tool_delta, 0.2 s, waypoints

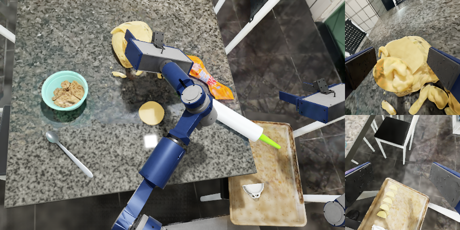R 467 633 345, -25 76 60, 92 0 39, 84. L -11 598 467, -38 46 80, 89 42 18, 77. Camera 695, 12 92 36, 99 -13 0

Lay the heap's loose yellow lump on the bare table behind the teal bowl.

R502501499500500500499 L502501500501499505499
